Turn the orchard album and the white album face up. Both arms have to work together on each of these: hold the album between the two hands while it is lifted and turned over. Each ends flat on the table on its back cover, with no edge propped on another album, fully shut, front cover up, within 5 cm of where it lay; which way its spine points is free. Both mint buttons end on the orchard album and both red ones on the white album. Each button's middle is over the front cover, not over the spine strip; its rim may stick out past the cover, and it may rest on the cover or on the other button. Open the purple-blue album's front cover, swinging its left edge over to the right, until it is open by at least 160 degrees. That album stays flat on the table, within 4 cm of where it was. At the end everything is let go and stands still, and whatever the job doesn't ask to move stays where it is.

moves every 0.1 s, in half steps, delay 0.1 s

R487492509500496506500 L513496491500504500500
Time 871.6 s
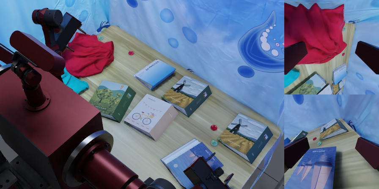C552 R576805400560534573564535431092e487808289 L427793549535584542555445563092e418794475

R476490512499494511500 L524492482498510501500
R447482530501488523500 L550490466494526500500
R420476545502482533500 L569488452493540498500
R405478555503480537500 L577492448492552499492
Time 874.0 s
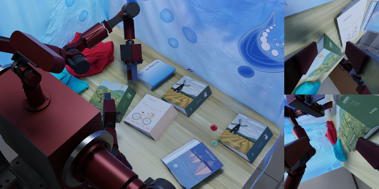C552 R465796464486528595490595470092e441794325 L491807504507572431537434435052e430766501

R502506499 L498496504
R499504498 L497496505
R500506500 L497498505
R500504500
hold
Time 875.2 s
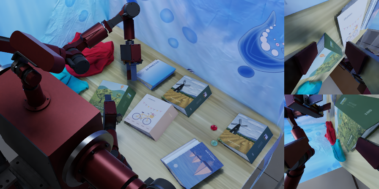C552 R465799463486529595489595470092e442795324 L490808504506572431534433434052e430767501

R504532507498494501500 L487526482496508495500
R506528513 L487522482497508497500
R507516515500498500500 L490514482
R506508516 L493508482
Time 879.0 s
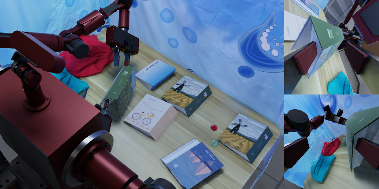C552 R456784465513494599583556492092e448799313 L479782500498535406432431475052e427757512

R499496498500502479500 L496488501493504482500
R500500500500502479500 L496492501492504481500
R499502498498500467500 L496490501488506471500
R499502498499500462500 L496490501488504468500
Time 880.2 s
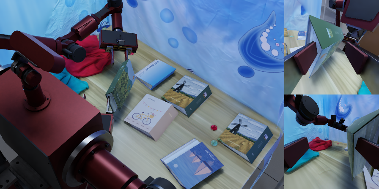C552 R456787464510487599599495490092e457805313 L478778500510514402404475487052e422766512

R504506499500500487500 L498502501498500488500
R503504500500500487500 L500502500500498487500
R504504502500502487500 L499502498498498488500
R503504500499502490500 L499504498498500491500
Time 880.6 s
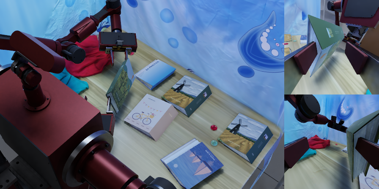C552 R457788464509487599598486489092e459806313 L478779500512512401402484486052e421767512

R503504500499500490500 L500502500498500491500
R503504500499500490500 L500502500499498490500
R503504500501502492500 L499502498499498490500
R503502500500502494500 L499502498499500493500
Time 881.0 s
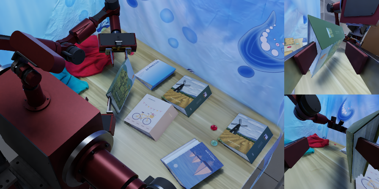C552 R458789464509486599597479488092e460806313 L478779500514510402402490485052e420769511

R503504500499500493500 L499502498499500493500
R503504500499500490500 L499502498499500493500
R503504500499500490500 L500502500499500493500
R502504499501502492500 L500502500498500491500
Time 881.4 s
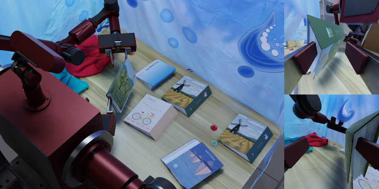C552 R458789464508486599596474488092e460807312 L478779500515509402401495485052e420770511

R502504499501502492500 L499502498498500491500
R503504500499500493500 L499502498499498493500
R503502500499500493500 L500500500499498493500
hold
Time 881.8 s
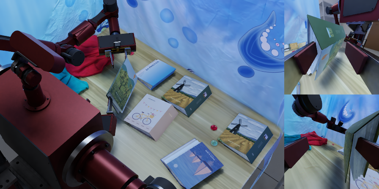C552 R458790464508486599594469488092e461807312 L478780500516507402401500484052e419771510

hold
hold
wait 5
R504504499501502492500 L500504500501500492500
R507508499499502483500 L500506500501500483500
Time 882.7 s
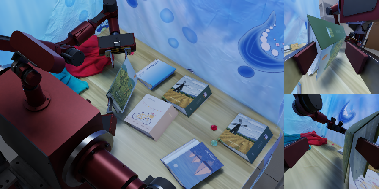C552 R459790464508485599593465487092e462807312 L478780500517506402401504483052e419771511

R512514498495504470500 L503510500502500469500
R517520499496506459500 L506514500505500456500
R516526500491508465500 L507520502513504457500
R513528500488510473500 L510526505522506461500
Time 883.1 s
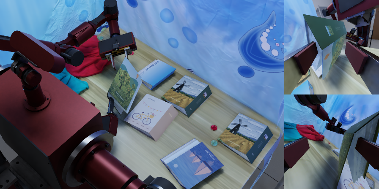C552 R462795464509488599581443486092e461807312 L479783500518506402407533485052e418771512

R501532502482510489500 L503534510534508469500
R490536503479510500500 L496538514540510476500
R472530508479506515500 L480538517538508489500
R458524512482504528500 L467536520534506497500
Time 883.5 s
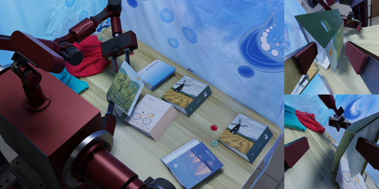C552 R460802464515502599579440490092e451801313 L479790503514530406414550502052e417770513

R446514517487500540500 L451532523531504505500
R436506520491496547500 L441528526526500512500
R436510518492494549500 L441530526523500512500
R438514516492492549500 L443538525522500513500
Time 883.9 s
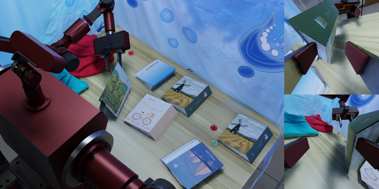C552 R449804468511513599593464494092e444796316 L469796508512548413411544512052e413776513

R448518513489490549500 L450542522522500513500
R457522508487490550500 L457544518522502513500
R470522505486488546500 L468544514520502514500
R477520501486486546500 L472548511520502514500
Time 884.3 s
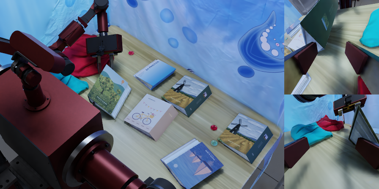C552 R438808470497523597600500503092e446798320 L460805512506562422407532518052e407781513

R487518500484486546500 L480544507519502513500
R494516500482486544500 L485540505518500511500
R499510498481488542500 L490534503518500511500
R502506499478488542500 L490530503518500511500
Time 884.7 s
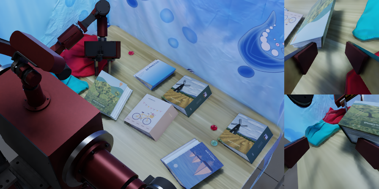C552 R435813469475533591591539511091e455805326 L455814514498574432404518522052e405785512

R504498502475490542500 L493522504516498510500
R505494503475490542500 L494518502513498510500
R507492505479492537500 L496512501512498508500
R510494505479494531500 L497508500511498507500
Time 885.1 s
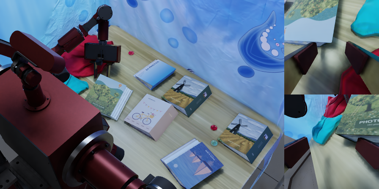C552 R436812469458538582574567507091e457805333 L454818515494580441403508521052e404786511

R504494499486496520500 L500506503507500505500
R496496493494498508500 L502502509
R493498482 L507500520
R489500472 L511500528
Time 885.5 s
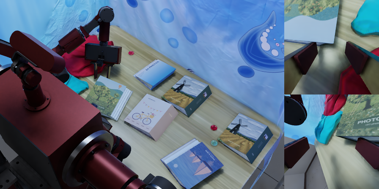C552 R436811469453540579568573503091e456805337 L454819516492581443402505522052e405786511

R491500477 L509498523
R493500485 L506498516
R496502493 L502498509
hold
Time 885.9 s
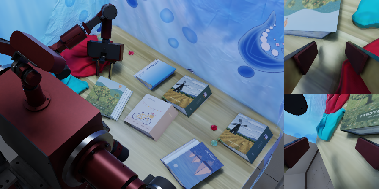C552 R434810465453539579568574503091e455804333 L456819520492581443403505522052e406782514

hold
hold
R507486496503500503500 L513486497500494503500
R515474495502502506500 L526472494500486506500
R539458493505508515500 L557456478499470514500
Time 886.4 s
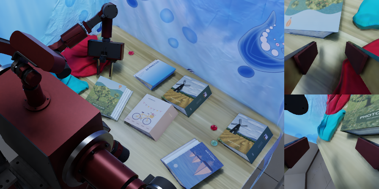C552 R436808464453538580567575504091e455804333 L459817519493581442401503517052e409780513

R559444492508512522500 L580444464500456521500
R579450488507516530500 L596444447499446524511
R589456484507518536500 L603454436498440528511
R595466485503520537500 L605462429499438530511
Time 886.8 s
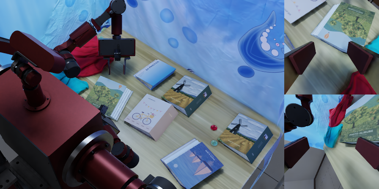C552 R452796462456523587549587502091e456805331 L478806509500580440405482476063e422774505

R598472485500520537500 L602466426500438531508
R598476485497520537500 L598472427502440533510
R602480484493522538500 L600476426502438533509
R599484487487522534500 L597480425503438531511
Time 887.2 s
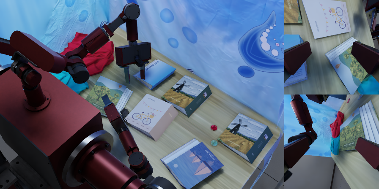C552 R474791459465514593522597493091e457805331 L499800494508582443435461435079e435767491

R602486487484522534500 L599482421506440532509
R603494486480526532500 L597488423506440532507
R603498486478528529500 L596492421506440532505
R595510488475526526500 L587502426507444530500
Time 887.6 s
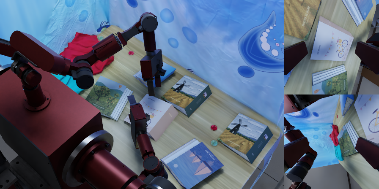C552 R496790456479521595494597477091e457804338 L520798477512586451483453413092e445757477

R586520490475524524500 L579510430509448529500
R559520495483518514500 L555514451507464518500
R534518497488512508500 L532514470505480509500
R514510498495504504500 L514510488502490506500
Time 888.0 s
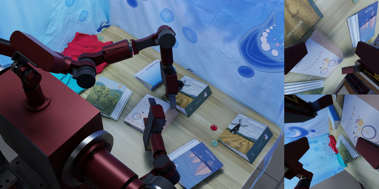C552 R509794455488531594479592467091e459803345 L532800467512590458514457411092e450747471

R503504500 L503502497
hold
hold
hold
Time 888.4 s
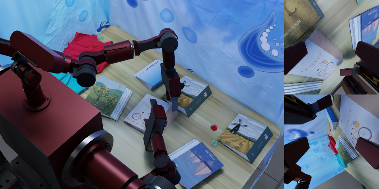C552 R509794454488532594478591466091e459803345 L533801466511591459517458411092e451745471

R503506500
R503514500498500501500
R503528500
R503536500498500501500
R500534500
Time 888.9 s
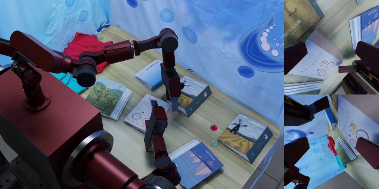C552 R510799455488533594478591465091e459804344 L533801466511591459517458411092e451745471

R500528500
R500518500
R500510500
R500504500
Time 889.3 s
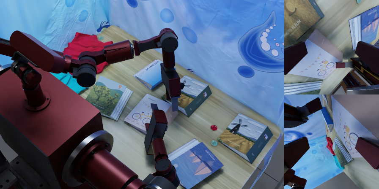C552 R510803455488532594477591466091e459804342 L533801466511591459517458411092e451745471

hold
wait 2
R500506500
R500510500
R500508500
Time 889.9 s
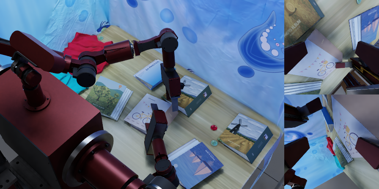C552 R510803455488532594477591466090e459804342 L533801466511591459517458411092e451745471

hold
hold
R502504499
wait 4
R500504500 L500502500
R500506500
R499504496 L499504498
R496504493 L499504498498498501500
R487504485 L500506500
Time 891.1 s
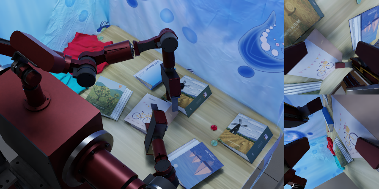C552 R510803455489531594478592467090e458804341 L533802466511590459518458411092e451746471

R482504479 L500504500
R479506476 L500504500499498498500e495512507
R478506474 L500506500e497514508
R479506476 L497508500498498501500
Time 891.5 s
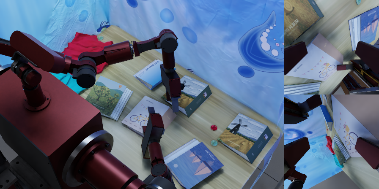C552 R507803451489531594478592467090e455802337 L533802465512590458518457412092e451746471

R481504477 L499504498
R487502485 L500504500
R494498492 L500506500498498501500
R496480493 L500506500
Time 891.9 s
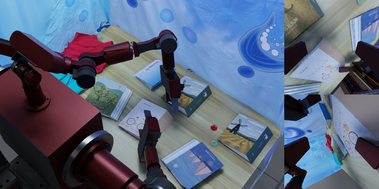C552 R503803447489532594478592466090e451800333 L533804465511590458520456412092e450747471

R496464493 L500504500
R488466473 L500504500497498500500
R477476454499500498500 L500506500
R477488454 L500504500
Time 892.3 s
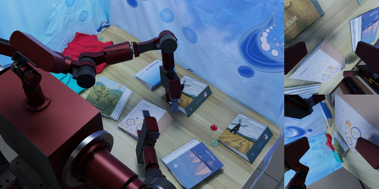C552 R501798441489534594478591465091e449799331 L533804465512589457521455413092e450747472

R482494463
R490498482
R497500497 Le498506507
R500498500 Le498506507
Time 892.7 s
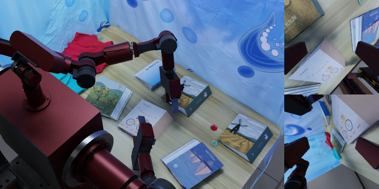C552 R498797436488534593478591464091e446797325 L533805465512589456521455413092e450748472

hold
hold
hold
hold
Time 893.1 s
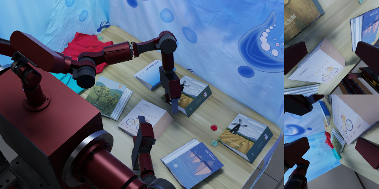C552 R498797436488534593478591464091e446797325 L533805465512589456521455413092e450749472

R500508500 L499508498500498500500
R501514502 L498516494
R503528503500504500500 L494530490500498503500
R503540503500506500500 L494540487
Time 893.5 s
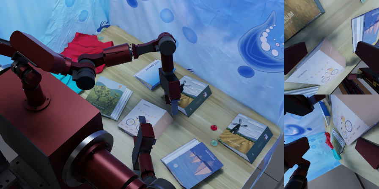C552 R499800437490534594478591465091e446796324 L532808464512589456523455414092e449752471

R504536505 L493536485
R506530508501504502500 L487532482501500502500
R509518513 L487522482
R510510515 L489512483
